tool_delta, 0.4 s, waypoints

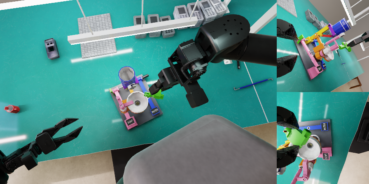R 79 632 181, -27 96 -11, -88 -29 -38, 40. L -267 710 53, 79 28 54, 37 48 -79, 36. Camera 861, 0 96 27, 100 0 0

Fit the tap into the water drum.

R501561508519495437460 L501500500500500500501
